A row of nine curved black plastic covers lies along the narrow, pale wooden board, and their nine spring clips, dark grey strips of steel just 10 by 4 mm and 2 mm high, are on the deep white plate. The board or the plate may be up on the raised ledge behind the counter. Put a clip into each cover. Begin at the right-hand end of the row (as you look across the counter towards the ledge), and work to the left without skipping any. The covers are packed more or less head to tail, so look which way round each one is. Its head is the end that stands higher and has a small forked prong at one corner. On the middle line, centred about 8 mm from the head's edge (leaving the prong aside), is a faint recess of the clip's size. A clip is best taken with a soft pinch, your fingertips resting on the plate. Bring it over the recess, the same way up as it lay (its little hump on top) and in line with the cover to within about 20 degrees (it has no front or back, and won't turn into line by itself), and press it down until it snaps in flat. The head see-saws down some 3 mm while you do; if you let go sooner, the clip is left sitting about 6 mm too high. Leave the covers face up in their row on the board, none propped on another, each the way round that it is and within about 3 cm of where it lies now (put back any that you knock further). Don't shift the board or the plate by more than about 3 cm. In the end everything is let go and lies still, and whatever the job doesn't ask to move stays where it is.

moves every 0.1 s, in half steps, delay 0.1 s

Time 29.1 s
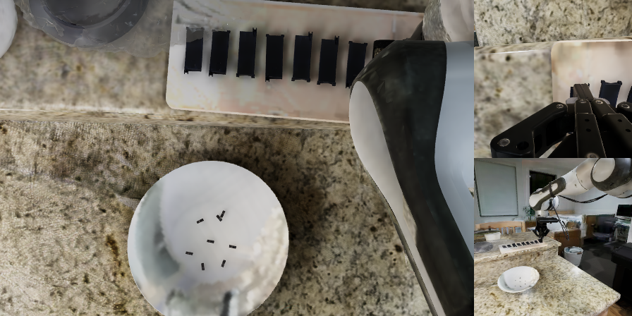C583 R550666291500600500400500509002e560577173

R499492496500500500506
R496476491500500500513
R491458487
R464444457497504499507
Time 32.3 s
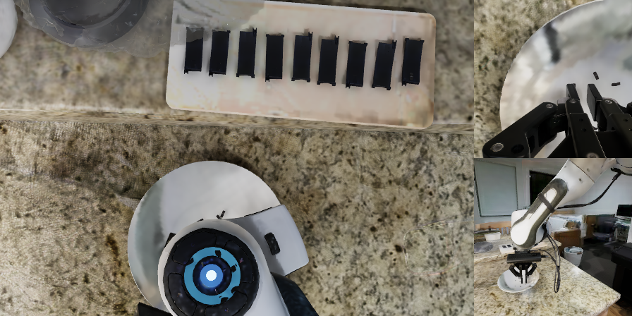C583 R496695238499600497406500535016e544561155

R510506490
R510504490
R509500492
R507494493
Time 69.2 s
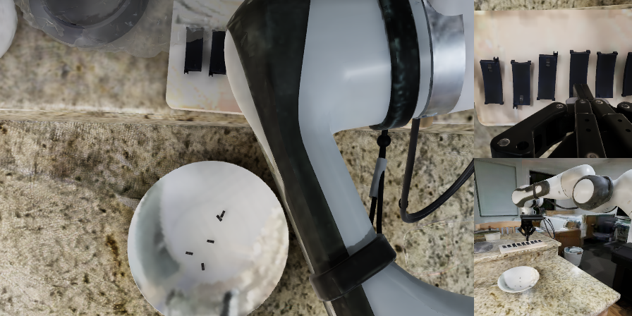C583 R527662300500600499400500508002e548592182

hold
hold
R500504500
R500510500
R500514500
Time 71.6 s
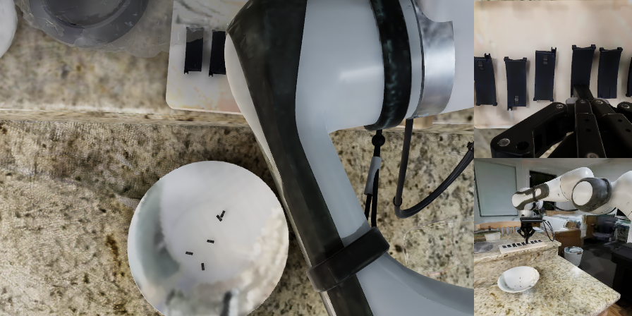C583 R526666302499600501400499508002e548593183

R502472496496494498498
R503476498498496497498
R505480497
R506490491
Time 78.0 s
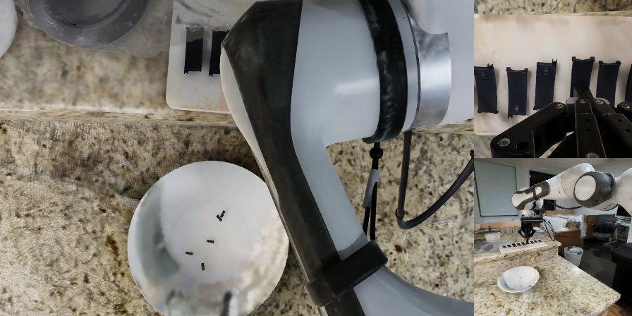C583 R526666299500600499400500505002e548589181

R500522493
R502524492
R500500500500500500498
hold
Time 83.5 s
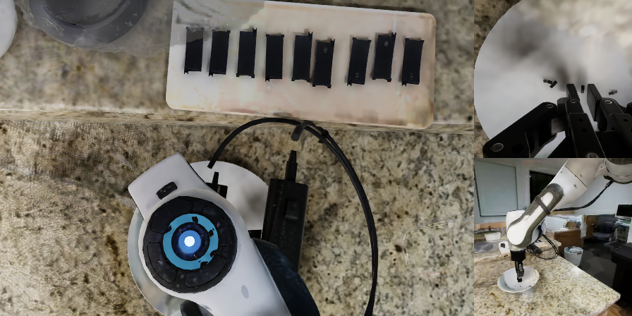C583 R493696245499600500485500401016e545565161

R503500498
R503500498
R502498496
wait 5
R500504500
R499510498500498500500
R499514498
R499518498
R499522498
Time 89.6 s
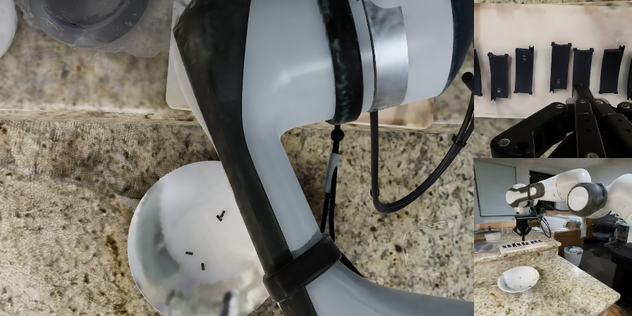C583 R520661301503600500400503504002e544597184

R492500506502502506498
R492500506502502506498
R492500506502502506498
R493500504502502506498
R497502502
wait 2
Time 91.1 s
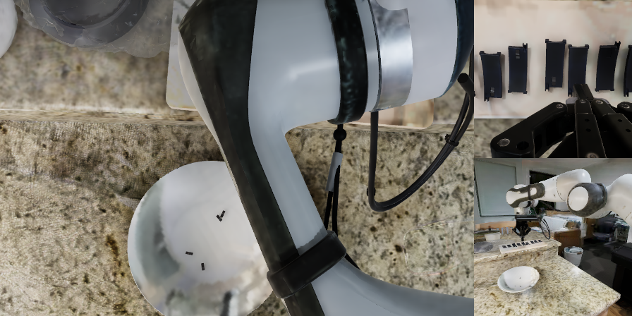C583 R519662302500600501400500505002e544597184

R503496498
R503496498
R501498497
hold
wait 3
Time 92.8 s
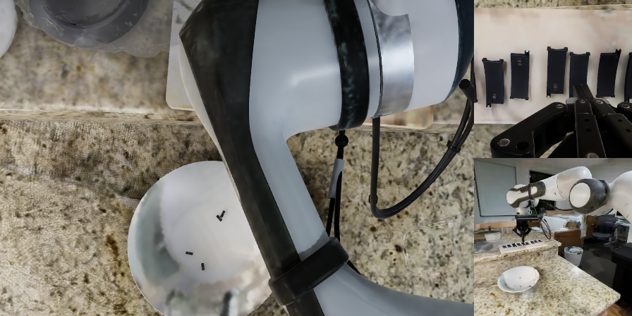C583 R519662300500600500400500505002e545594183

R501502504
hold
hold
R501504502
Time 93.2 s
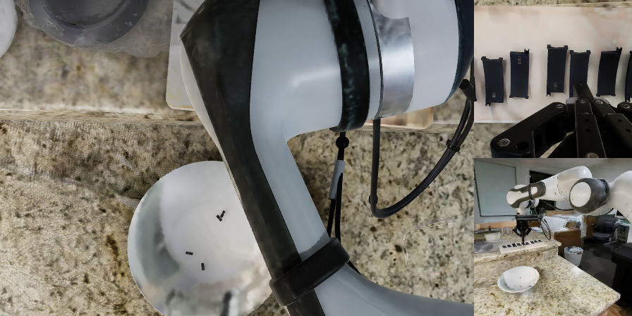C583 R519663301500600501400500505002e545594183

R500510500
R500514500
R500514500
R500512500
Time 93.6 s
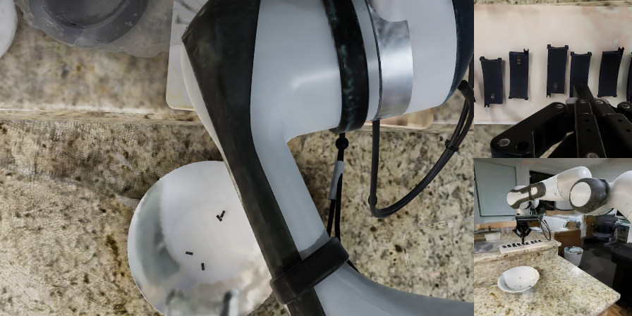C583 R519664301500600501400500505002e545594183

R500512500
R500512500
R500512500
R501512497
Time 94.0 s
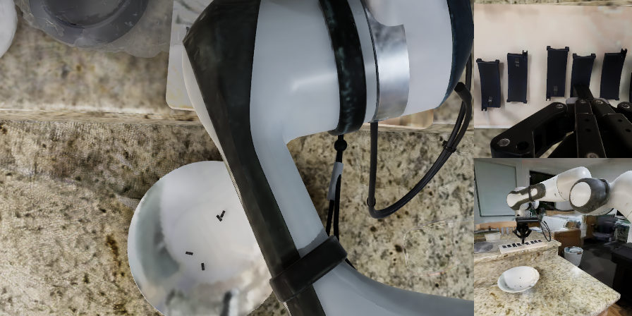C583 R519666301500600501400500505002e545594183

R501510497
R501514494
R501518494
R502520492
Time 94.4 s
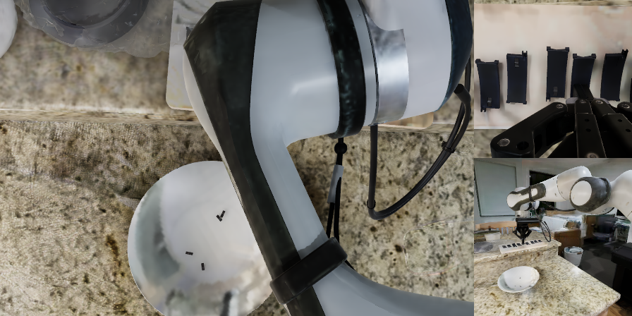C583 R519666301500600502400500505002e545593182

R500500500500500500498
hold
hold
hold
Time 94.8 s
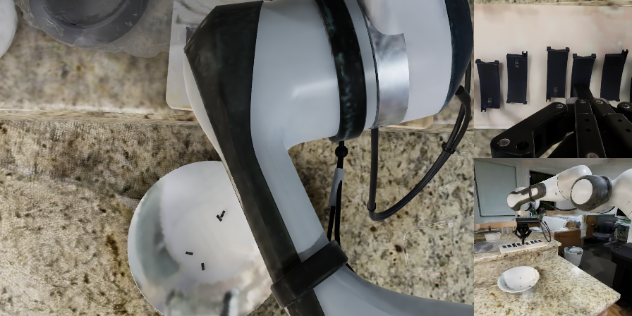C583 R519666301500600503400500505002e545592182

R500498500
R500494500
R500494500500500500514
R500492500500500500506
R497476492500500500513
R494462487
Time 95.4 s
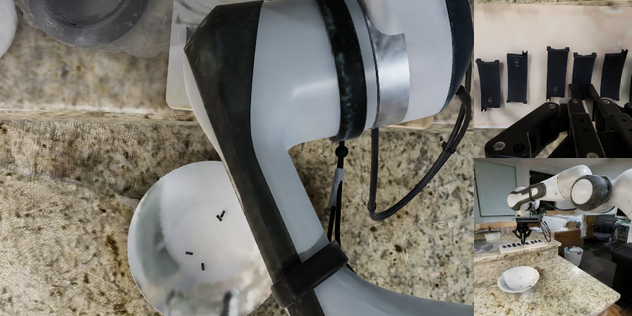C583 R519665301500600503400500505011e545591181

R478452450498498501507
R464448411497496499500
R447464364496492498500
R436478331496490498500
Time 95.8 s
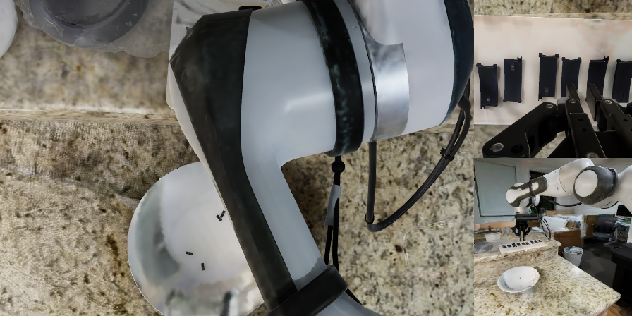C583 R516660297499600503400499503016e545585177

R431506305496488498500
R435534286495488496500
R441570277493488497500
R447596280493488497500
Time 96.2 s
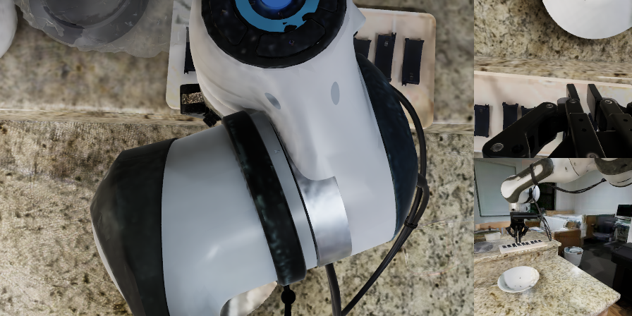C583 R502657275499600503400499495016e545568162

R457610305496488498500
R461608336499488498500
R469602376500490500500
R474598409501492502500
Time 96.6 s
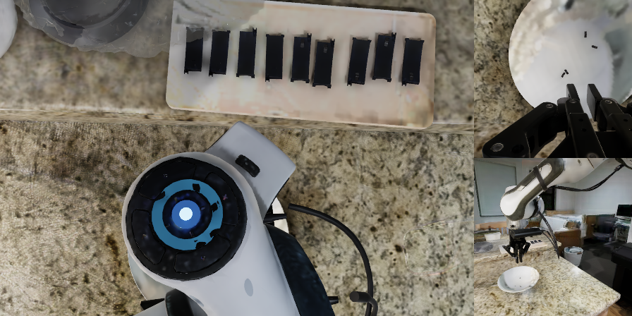C583 R494674246501600499401500487016e544559150

R483586446
R489574473
R492552496
R491538508
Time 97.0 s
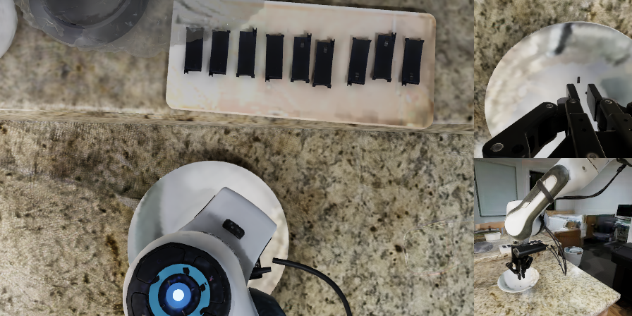C583 R492686235500600498401500484016e543558149

R490528517
R490524521
R490522521
R493522522
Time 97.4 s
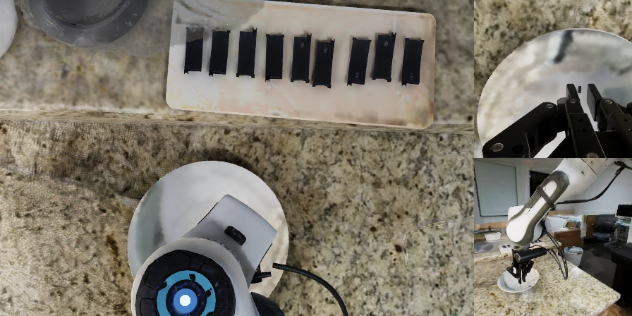C583 R492691234499600498401499484016e542559150

R493522522
R493520522
R493518522
R493518522
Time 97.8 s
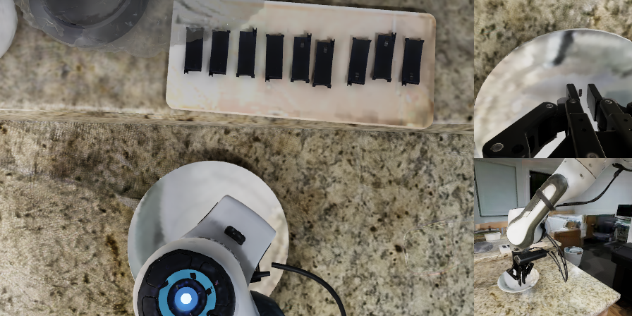C583 R492693234499600498401499484016e542560152

R495516521
R495514521
R495510521
R496508522
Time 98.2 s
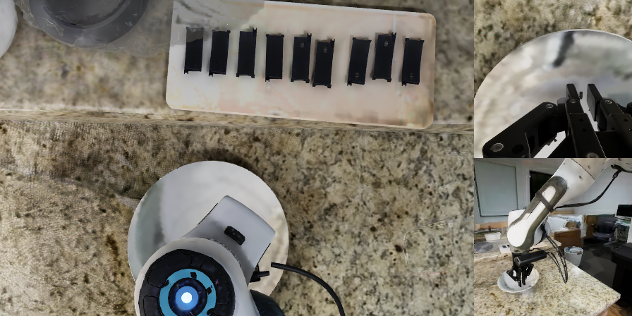C583 R491695234499600497401498484016e542560152

R496506522
R496506522
R493506519
R491504516
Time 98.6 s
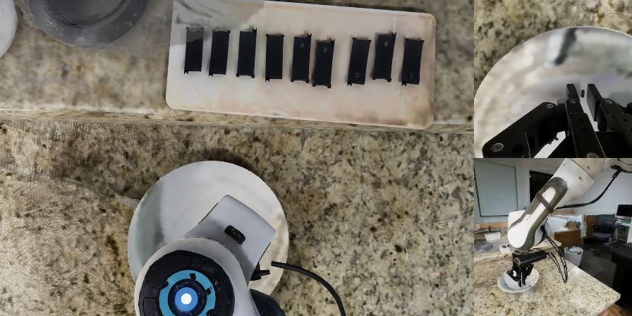C583 R492695234499600499401499484016e542561153

R492502513
R495500511
R499500506
hold
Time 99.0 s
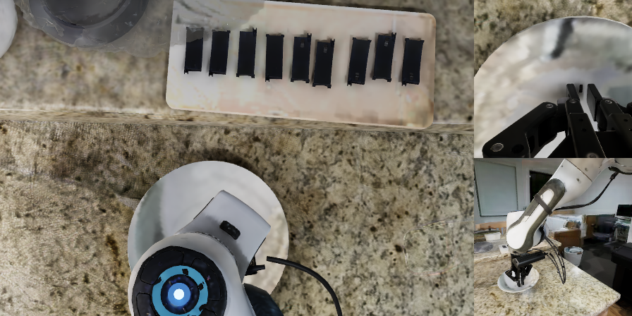C583 R491696236500600500401500484016e541561154

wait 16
R497502499
R496508498
R493512497
R493518497
R493522497
R495524496
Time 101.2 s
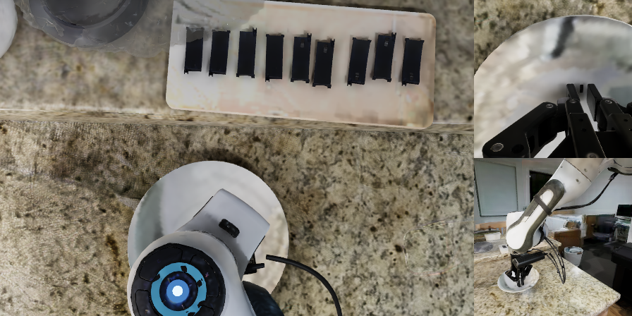C583 R491697236500600499401500484016e541562154

R494524499
R496520501
R494518502
R494518502
R494518502
R494518502
R494518502
R500500500500500500500
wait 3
R500500500500500500485
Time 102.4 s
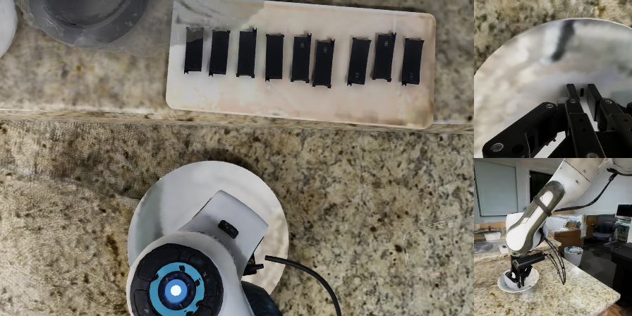C583 R491698236500600499401500483016e540562155

R500502500500500500485
R500502500500500500487
hold
hold
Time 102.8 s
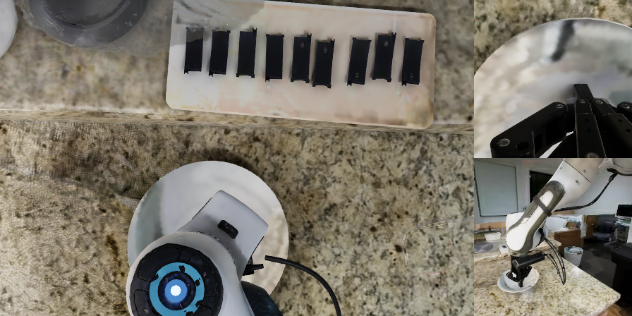C583 R491698236500600499401500483002e541562155

hold
R502482503
R503460508
R511420531500504500498
R519382553
R532354590501510502498
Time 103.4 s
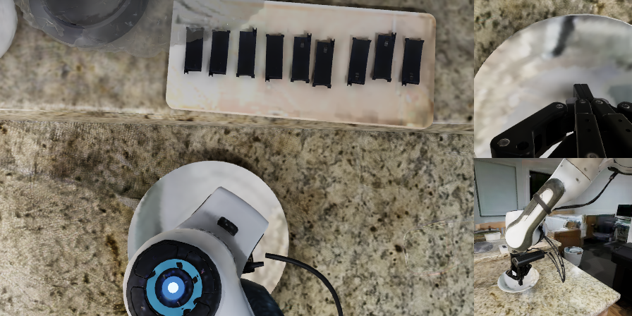C583 R491694237501600499401501484002e541561154

R541344615499512503498
R548350639498514504498
R549364655497514507498
R543386664496512508498
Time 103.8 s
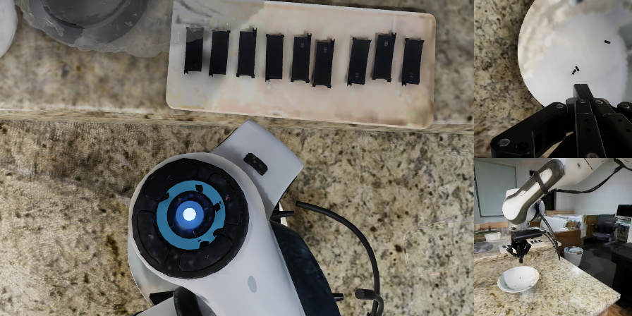C583 R499671254504600501400504491002e544560153

R538408670494512509498
R531436667494510509498
R525456665495510511498
R518486645495506511498
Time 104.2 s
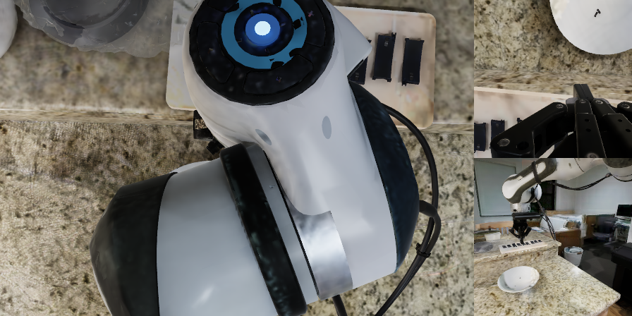C583 R507656273504600502400504498002e545565160

R512506625497504509498
R500520589497500509498
R493524561497498507498
R489522537497496507498
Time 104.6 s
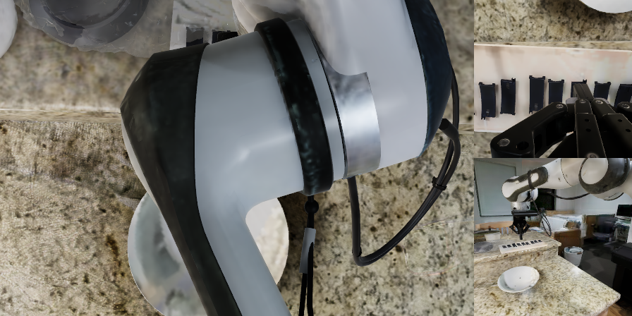C583 R512654290503600500400503503002e544580174

R489516522499496506498
R487510513499496506498
R488508508499496506498
R488508508499496506498
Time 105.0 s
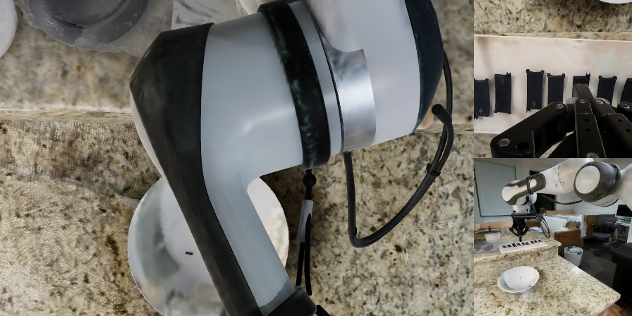C583 R512659293502600499400502503002e543585178

R488508508501496504498
R488508508501496504498
R488508508502496506498
R487508509502496506498
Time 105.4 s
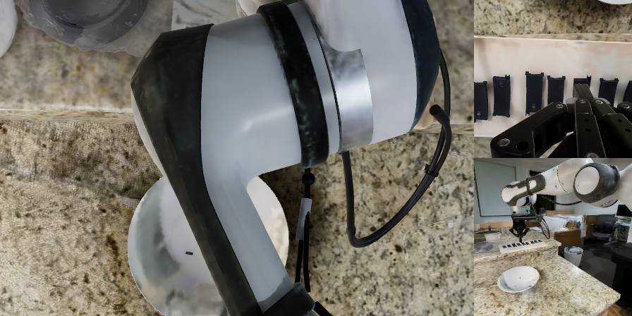C583 R512660293502600499400503503002e543586178

R487508509502496506498
R488506511502496506498
R488504511502496506498
R488502511503496505498
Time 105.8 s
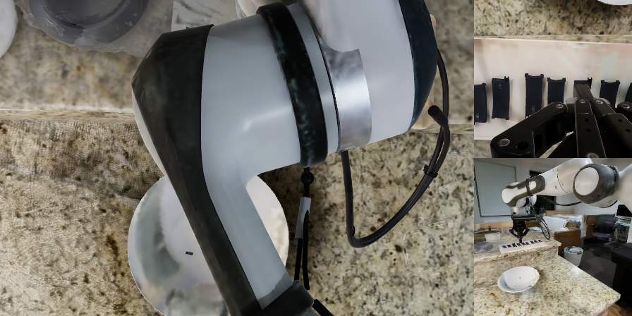C583 R512661293503600498400503503002e543586178

R488500511503496505498
R488498511503496505498
R490500510502496506498
R490500507502498506498
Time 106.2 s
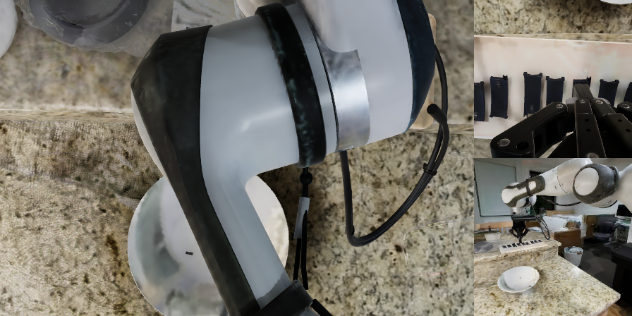C583 R512661293502600499400502502002e543586178

R494500506
R499500506
hold
hold
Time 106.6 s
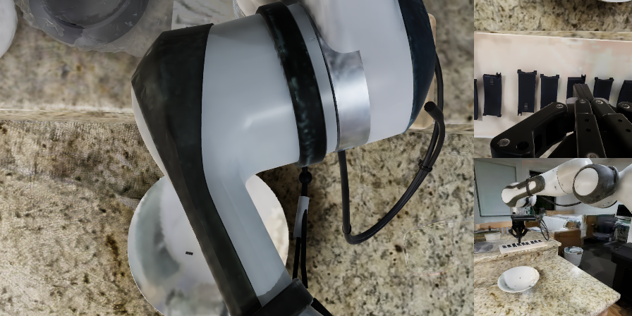C583 R511661294500600499400500501002e543587178

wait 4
R502504496
R503508493
R503508493
R503506493
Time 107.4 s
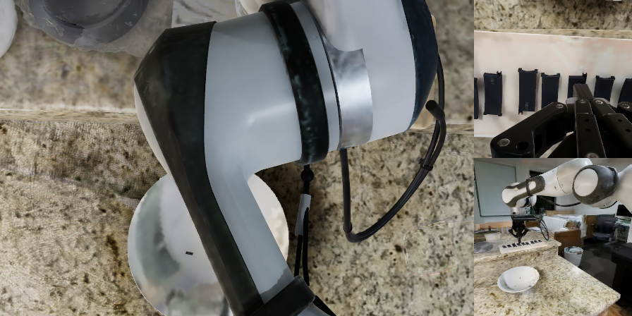C583 R511662294500600500400500501002e543587179

R502504492
R502504492
R502502492
R502502492
R502502492
R503502491
R503498491
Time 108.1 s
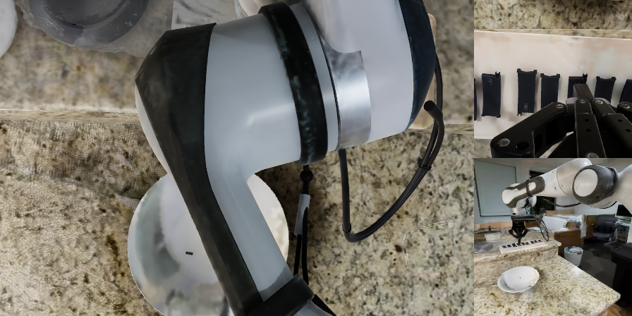C583 R511663294500600500400500501002e543587179

R504496492
R503492493
R502492496
R501496497
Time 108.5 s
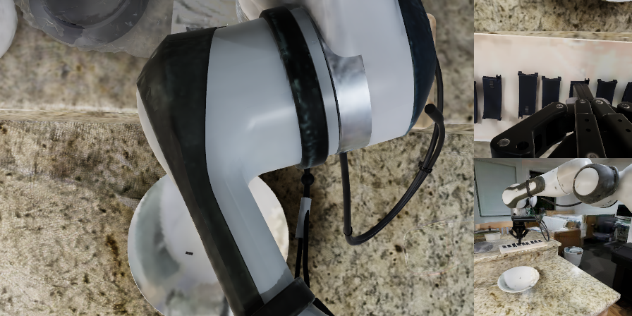C583 R511663294500600500400500501002e543586178

hold
hold
hold
hold
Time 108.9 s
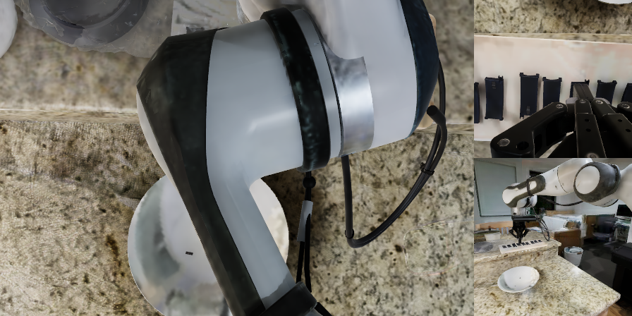C583 R511662293500600499400500501002e543585178

hold
R499506503
R499512503
R499514503
R498516501
R498516501
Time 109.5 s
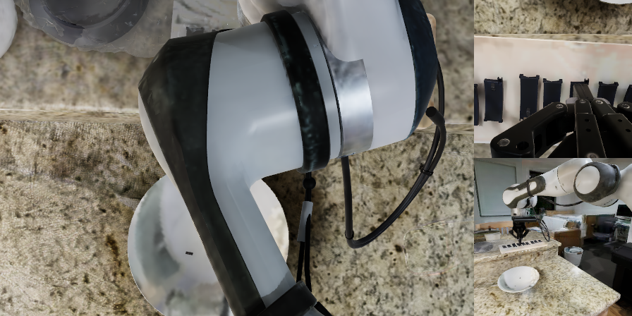C583 R511663293500600499400500501002e543585178

R498514504
R499514503
R499514503
R498516501
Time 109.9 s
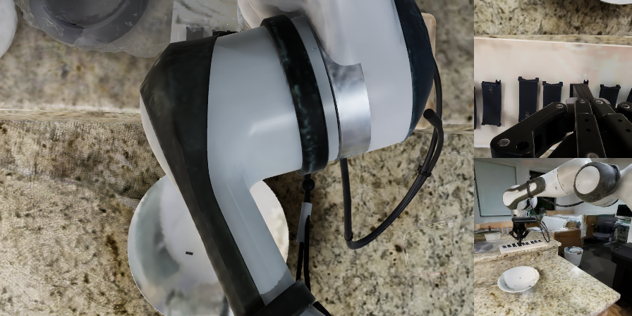C583 R511665293500600499400500501002e544585178

R500516500
R499516498
R501516497
R501520494
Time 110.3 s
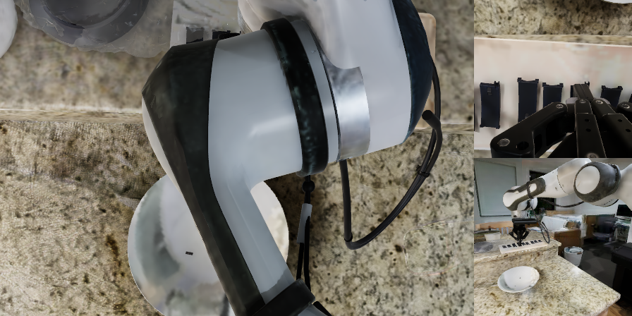C583 R511666293500600500400500501002e544585178

R500500500
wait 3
R500498500
R500494500
R500494500500500500514
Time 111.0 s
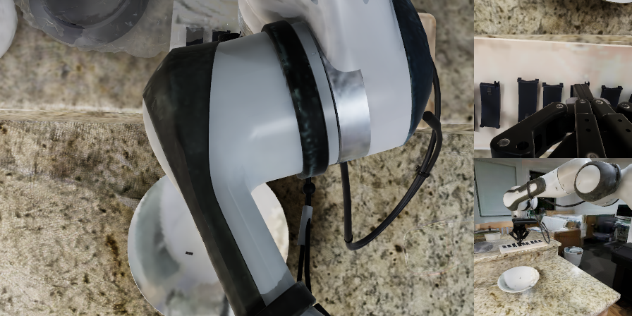C583 R511666293500600500400500501002e544585177

R500492500500500500506
R497474492500498500512
R493456486500496500500
R473446446500476500507
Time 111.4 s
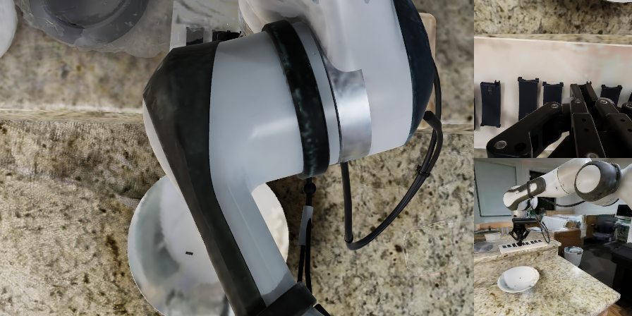C583 R511665293499600501400499501012e544584177

R456444407497454499500
R438466358496428498500
R429488328498410497500
R430526311501392497500
